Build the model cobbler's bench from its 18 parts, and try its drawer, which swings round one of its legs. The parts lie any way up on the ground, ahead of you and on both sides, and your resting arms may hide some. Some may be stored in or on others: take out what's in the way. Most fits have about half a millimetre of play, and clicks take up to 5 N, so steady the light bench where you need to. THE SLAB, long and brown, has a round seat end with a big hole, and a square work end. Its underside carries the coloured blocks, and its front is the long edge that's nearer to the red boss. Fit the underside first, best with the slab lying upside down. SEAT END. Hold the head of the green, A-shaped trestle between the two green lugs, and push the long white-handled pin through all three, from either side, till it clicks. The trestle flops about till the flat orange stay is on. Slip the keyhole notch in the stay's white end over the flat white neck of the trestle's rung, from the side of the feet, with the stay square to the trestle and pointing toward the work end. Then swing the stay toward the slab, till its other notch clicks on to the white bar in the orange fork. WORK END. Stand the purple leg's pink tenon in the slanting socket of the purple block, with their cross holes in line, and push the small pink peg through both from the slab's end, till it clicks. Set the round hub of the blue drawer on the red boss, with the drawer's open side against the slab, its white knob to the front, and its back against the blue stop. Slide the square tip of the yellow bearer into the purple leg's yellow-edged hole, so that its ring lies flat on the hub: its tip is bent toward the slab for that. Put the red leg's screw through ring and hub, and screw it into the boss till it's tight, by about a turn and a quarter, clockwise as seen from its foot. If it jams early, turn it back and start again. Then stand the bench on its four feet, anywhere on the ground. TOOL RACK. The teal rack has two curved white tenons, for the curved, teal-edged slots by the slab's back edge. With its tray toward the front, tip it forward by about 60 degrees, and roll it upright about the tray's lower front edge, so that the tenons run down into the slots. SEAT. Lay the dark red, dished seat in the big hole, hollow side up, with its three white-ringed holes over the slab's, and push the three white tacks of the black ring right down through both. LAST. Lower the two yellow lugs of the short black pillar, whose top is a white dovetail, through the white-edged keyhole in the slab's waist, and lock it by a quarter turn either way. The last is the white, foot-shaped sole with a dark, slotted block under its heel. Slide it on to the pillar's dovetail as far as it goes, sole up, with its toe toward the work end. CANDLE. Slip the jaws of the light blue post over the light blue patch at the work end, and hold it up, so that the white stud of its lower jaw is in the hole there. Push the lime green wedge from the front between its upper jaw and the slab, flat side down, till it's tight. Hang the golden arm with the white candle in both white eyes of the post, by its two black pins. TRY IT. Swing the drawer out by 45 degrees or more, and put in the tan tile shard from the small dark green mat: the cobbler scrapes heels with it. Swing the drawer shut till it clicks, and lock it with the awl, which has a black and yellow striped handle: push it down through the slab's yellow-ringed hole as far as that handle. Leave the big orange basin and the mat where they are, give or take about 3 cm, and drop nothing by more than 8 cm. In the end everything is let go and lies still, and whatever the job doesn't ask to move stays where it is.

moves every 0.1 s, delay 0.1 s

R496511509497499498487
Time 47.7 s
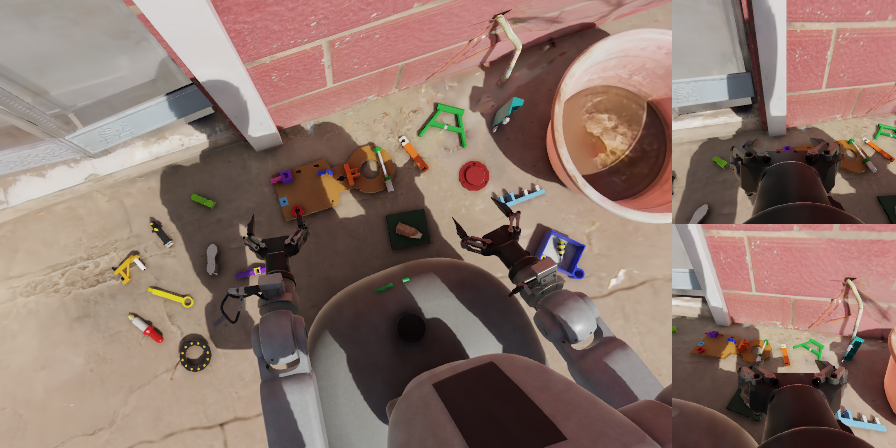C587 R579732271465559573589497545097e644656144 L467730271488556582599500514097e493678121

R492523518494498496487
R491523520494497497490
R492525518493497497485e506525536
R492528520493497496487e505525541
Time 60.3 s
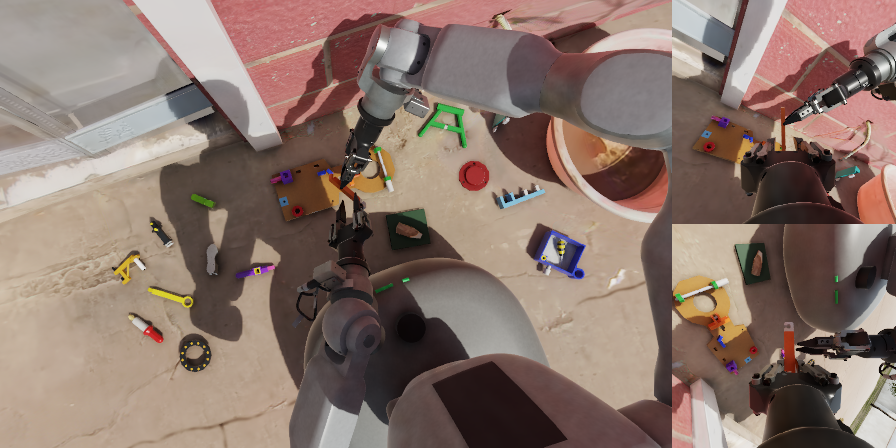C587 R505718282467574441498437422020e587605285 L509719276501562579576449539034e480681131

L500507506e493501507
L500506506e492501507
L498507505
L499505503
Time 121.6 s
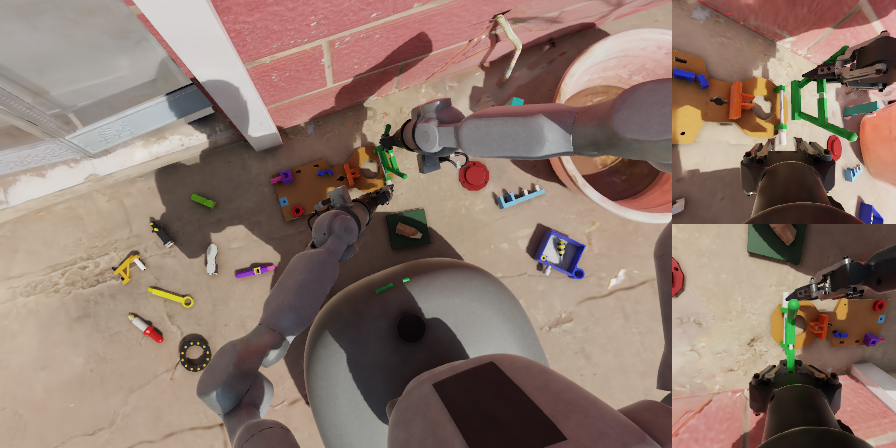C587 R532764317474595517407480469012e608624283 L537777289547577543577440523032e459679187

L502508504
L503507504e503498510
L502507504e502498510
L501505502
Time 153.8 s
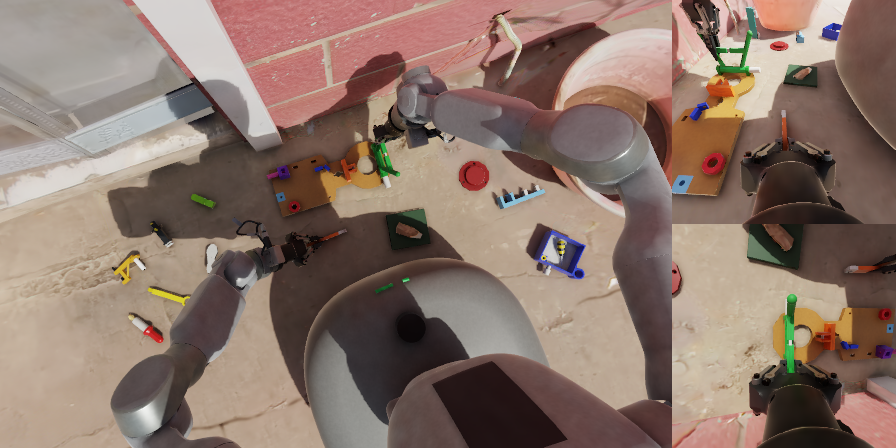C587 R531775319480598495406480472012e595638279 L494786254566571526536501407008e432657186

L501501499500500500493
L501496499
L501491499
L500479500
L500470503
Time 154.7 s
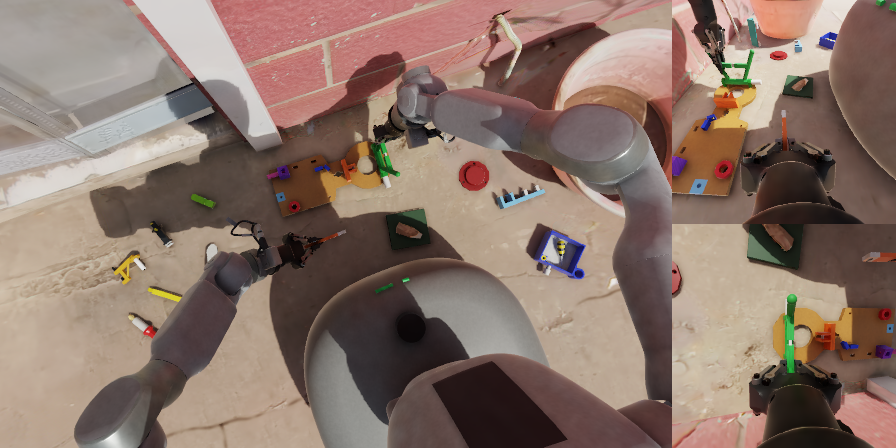C587 R531775319480598495406480472012e595638279 L494773254565571526536500407008e425649181

L502498500
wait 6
L507494513498500501493
L514489525497500502493
L520484534498501501493
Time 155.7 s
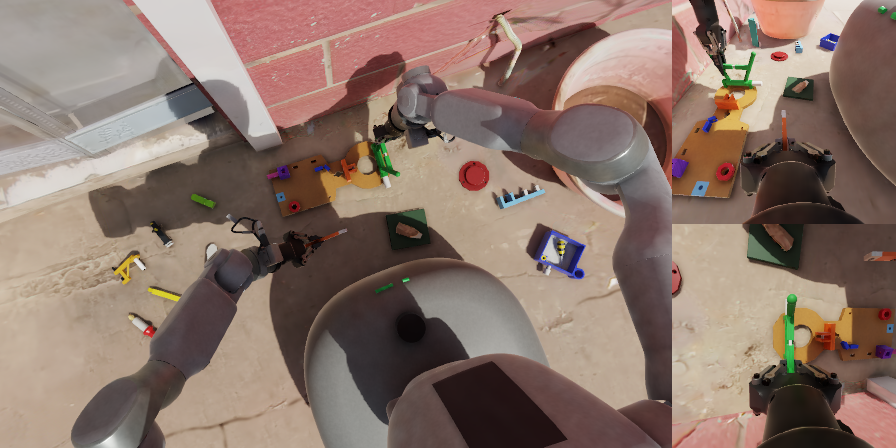C587 R531775319480598495406480472012e595638279 L495771256565573524536499407008e425649181

L519485532497501501493
L517487533497501502493
L516486533498501502493
L516487532498501502493
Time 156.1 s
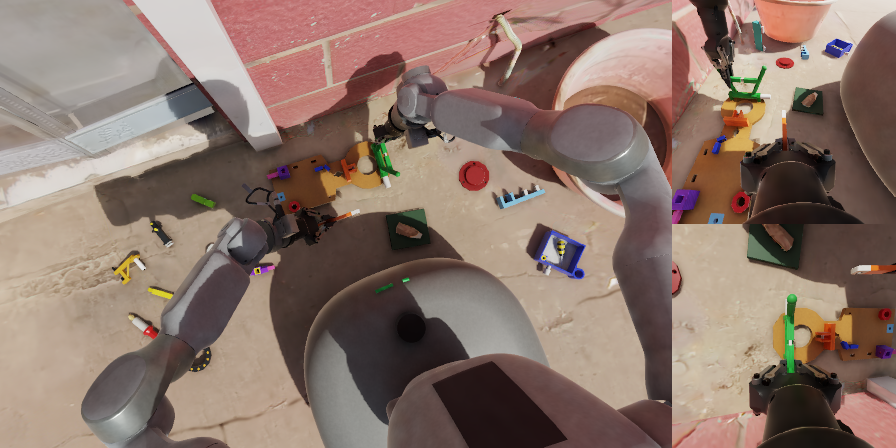C587 R531775319480598495406480472012e595638279 L503766268563575519535495406008e428650191

L515487532497501502493
L515487533497501502493
L514487534497500502493
L515487533497500503493e517504525
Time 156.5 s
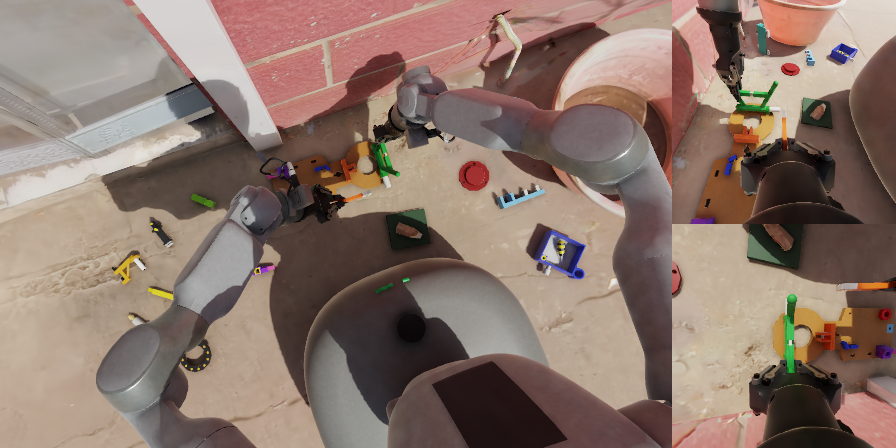C587 R531775319480598495406480472012e595638279 L511760281561578514533490406008e434650203

L515487532497501502493e518503525
L516487533498501502493
L513488534497500503493
L514487532497500502493
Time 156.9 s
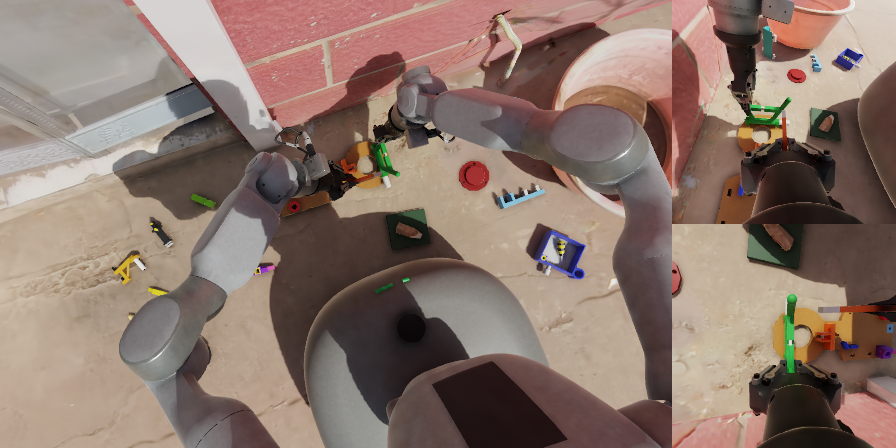C587 R531775319480598495406480472012e595638279 L518755293559580509532487406008e442651213

L513490531497500502493
L511493528497500503493
L509494524498500502493
L504497515
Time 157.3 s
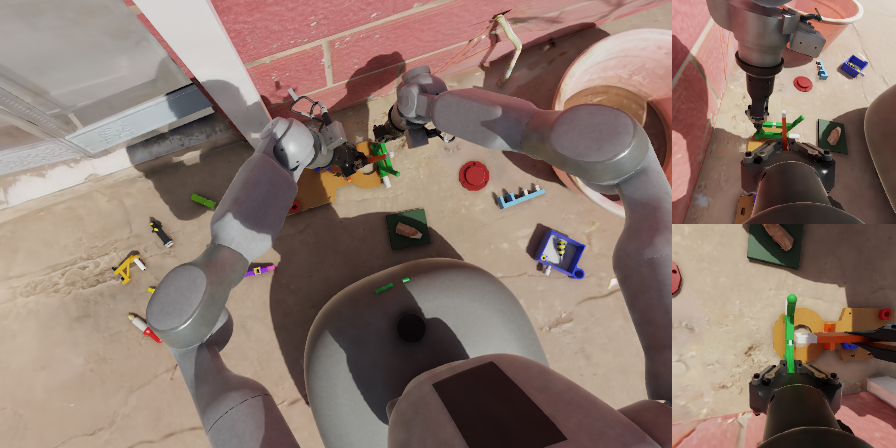C587 R531775319480598495406480472012e595638279 L524752302557582506532484407008e450649223

L499507507
L499512503
L500513501
L499512501499500501493
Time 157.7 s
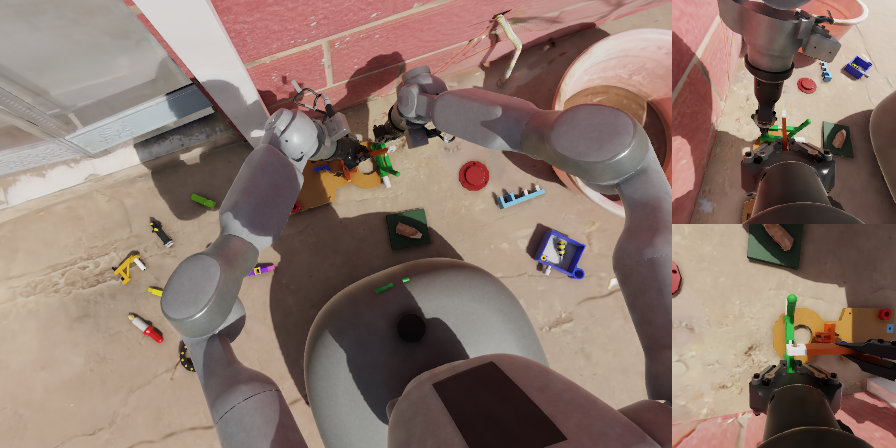C587 R531775319480598495406480472012e595638279 L525754305557582506532484407008e455650226

L499508501
L499507500
L498508499
L498509499
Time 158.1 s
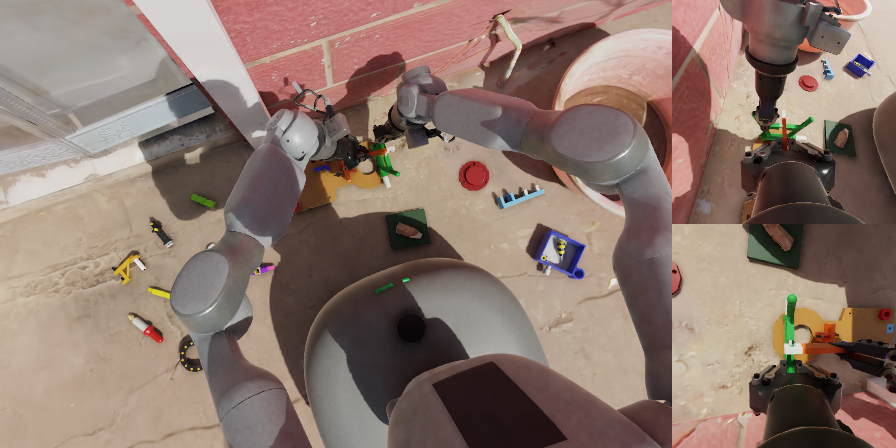C587 R531775319480598495406480472012e595638279 L524757306557582505533484407008e457651227

L498509499
L499506499
L499504499
hold
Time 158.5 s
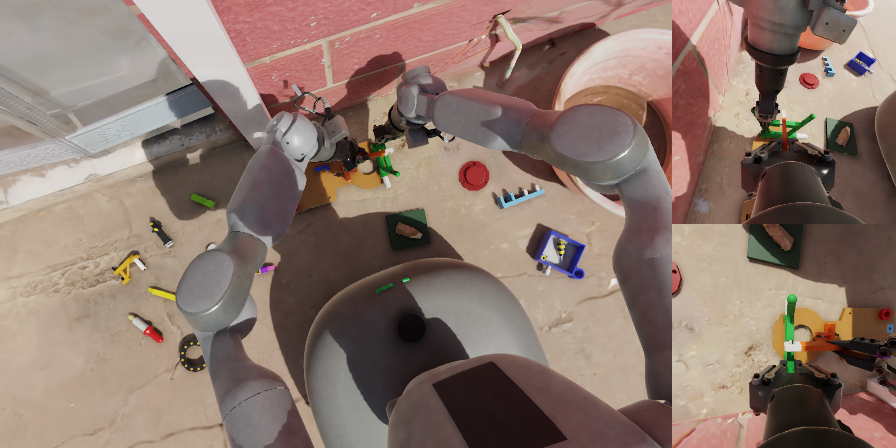C587 R531775319480598495406480472012e595638279 L524759305557582505533483407008e459652227

hold
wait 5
L500502500
L500505500499500500493
L499506499
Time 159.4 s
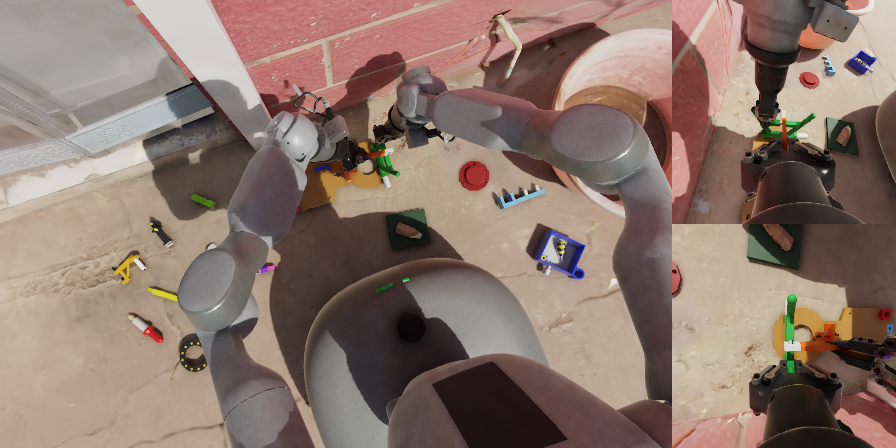C587 R531775319480598495406480472012e595638279 L524760305557582505532483407008e459652227

L498506500
L498504500
hold
hold
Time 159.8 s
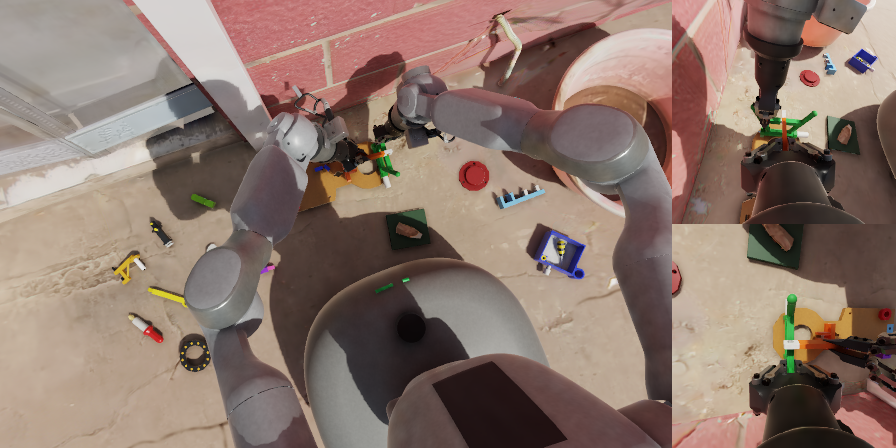C587 R531775319480598495406480472012e595638279 L524762305556582504532483407008e461653228

hold
L499502501
L498504502
L497504502501500501493
L497503503503501501493
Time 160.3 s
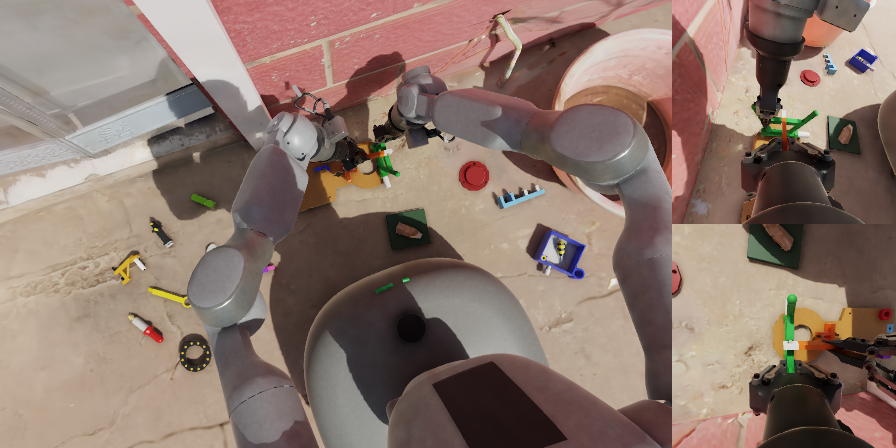C587 R531775319480598495406480472012e595638279 L523763306556582505532483407008e462653228

L499502502506501502493
L498502500508501503493
L498503498508502503493
L498504498508502503493
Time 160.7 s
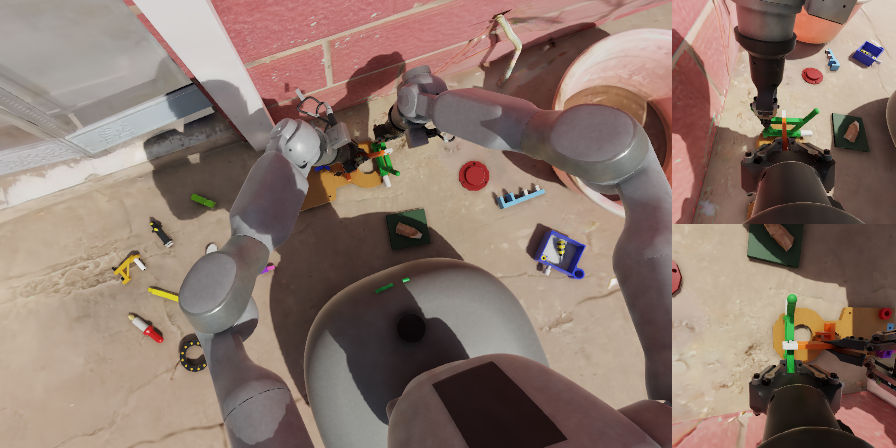C587 R531775319480598495406480472012e595638279 L524763306554583511530494405008e458653225

L497506497505501502493
L497508496503500501493
L496510497
L496511497
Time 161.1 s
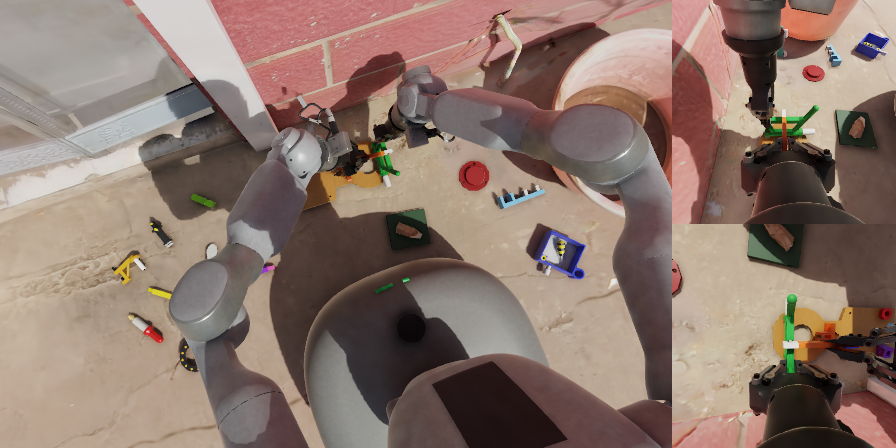C587 R531775319480598495406480472012e595638279 L523764306554583516529499404008e455654223

L497509497
L497506498
L498504498
L498504498
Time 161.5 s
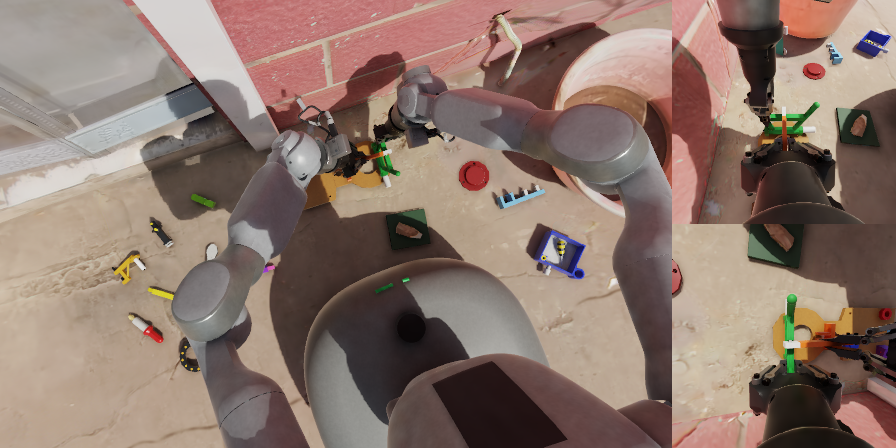C587 R531775319480598495406480472012e595638279 L523766306554583516529499404008e456655223

L498504498
L498504498
L498503498
L498503498
L498503499
L498503499
hold
L501498501
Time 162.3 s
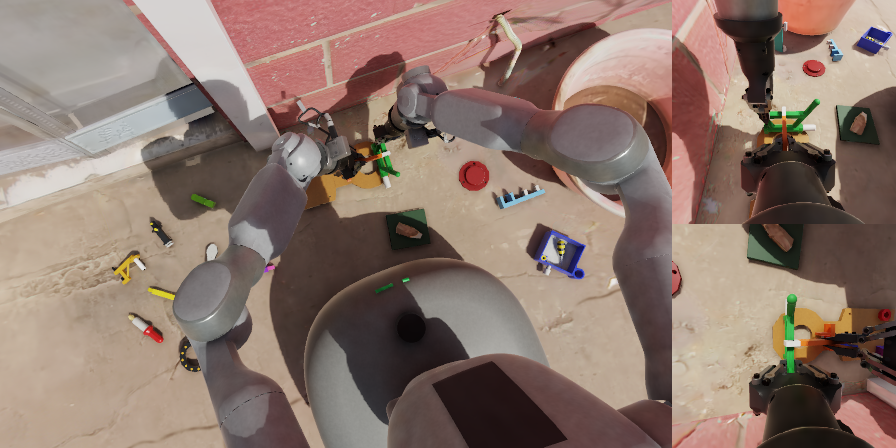C587 R531775319480598494406480472012e595638279 L522767305553583516529499404008e456655223

L501498501
L500498501
L500498501
L500498501
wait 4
L500499500499500504493
L500498500498500507493
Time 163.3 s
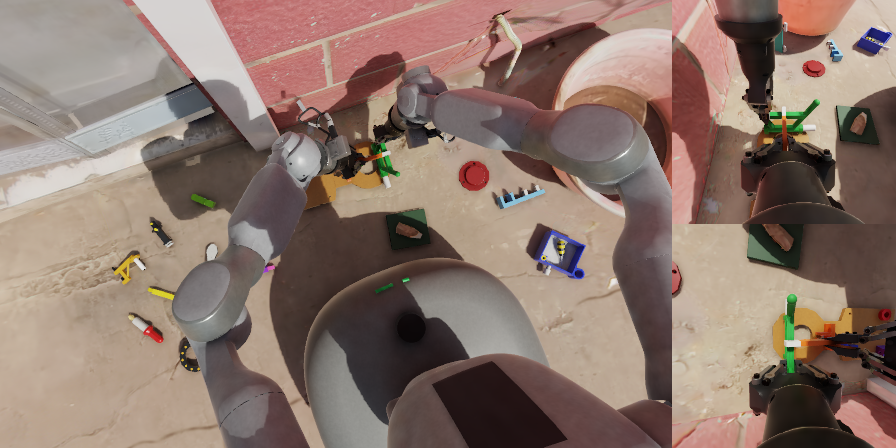C587 R531775319480598495406480472012e595638279 L522767305552584515530499405008e456654223

L500498500498501509493
L500498500498501509493
L500501499499501506493
L499505499
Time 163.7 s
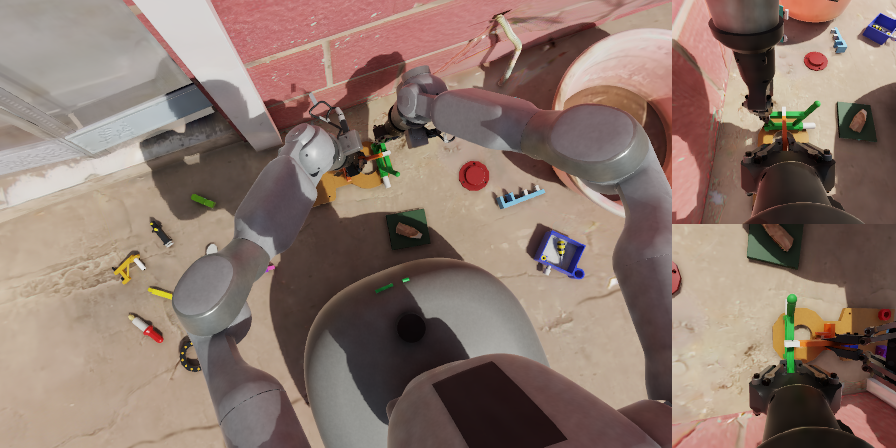C587 R531775319480598495406480472012e595638279 L522766305543589513529499404008e457652225

L498508499
L498509498
L498507498
L498504499
